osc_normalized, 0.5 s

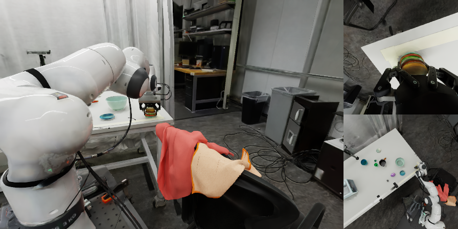R 584 -611 17, 18 -12 -98, 59 81 1, 75. Camera -387 -27 456, 73 -58 -36, -62 -78 0

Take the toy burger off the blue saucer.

[0.003, 0.004, 0.001, 0.000, 0.000, 0.000, 0.21]
